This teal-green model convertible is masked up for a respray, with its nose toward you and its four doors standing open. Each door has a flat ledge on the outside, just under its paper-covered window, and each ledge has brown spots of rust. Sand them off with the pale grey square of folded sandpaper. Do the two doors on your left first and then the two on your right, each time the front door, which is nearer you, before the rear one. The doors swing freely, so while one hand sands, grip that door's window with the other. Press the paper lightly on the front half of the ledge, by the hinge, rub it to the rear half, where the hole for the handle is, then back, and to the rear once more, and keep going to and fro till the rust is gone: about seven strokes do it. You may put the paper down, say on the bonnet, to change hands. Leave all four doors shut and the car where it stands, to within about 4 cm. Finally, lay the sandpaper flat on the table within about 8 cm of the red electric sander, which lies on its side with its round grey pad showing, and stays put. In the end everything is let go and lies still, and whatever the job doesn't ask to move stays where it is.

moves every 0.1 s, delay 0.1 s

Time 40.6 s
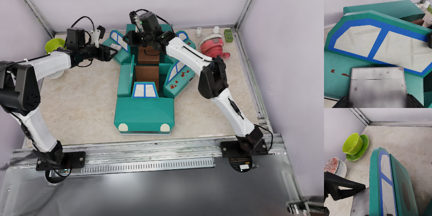C565 R455661415420542543560558555015 L435675406556554563581479446069

L472485476513507509490
L492482495511505505490
L498490497507503503490
L497491498505501501490
L497491498504500501490
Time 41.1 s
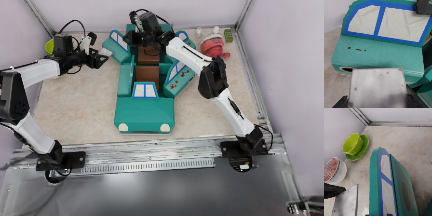C565 R455661415420542543560558555015 L428673400556553563579490439069

L497491498503499500490
L497491499503499500490
L497493501
L498497502
L499501501
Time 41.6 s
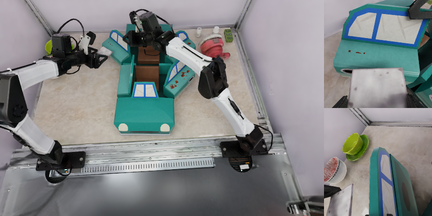C565 R455661415420542543560558555015 L428670400556551565578492438069

L499503500
L499503500
L499502501
hold
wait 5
L512492503506510502490
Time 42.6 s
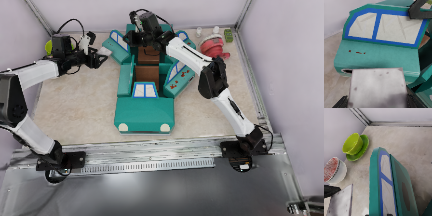C565 R455661415420542543560558555015 L428670399556551565578492438069

L524483505513521504490
L531484505516527505490
L535490504515530505490
L534503499510528505490
L533510498508527505490
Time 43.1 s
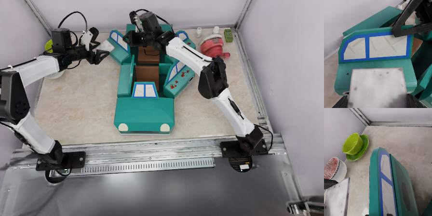C565 R455661415420542543560558555015 L434665403567544560564508423069

L528521498502522503490
L522531498498517502490
L516528496496512501490
L512520494496509501490
L511507494498507500490
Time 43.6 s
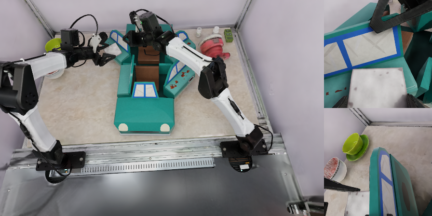C565 R455661415420542543560558555015 L439673404573547550551511415069

L510500495499506499490
L510501495499505498490
L510501495498505498490
L508501496498505499490
L506502497498503499490
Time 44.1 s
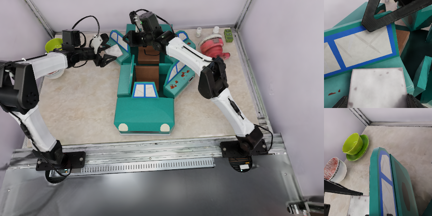C565 R455661415420542543560558555015 L441672403575546548548512413069

L502504498
L500506498
L499505498
L499504499
L499503499
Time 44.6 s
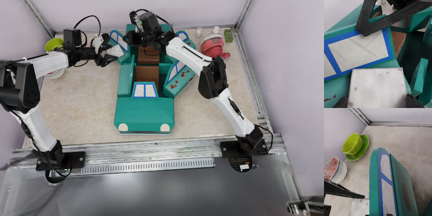C565 R455661415420542543560558555015 L442673403576546546547511412069

L499502499
L499502499
L499502499
L499502499
L499502499
L499502499
L499502499
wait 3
L500498502
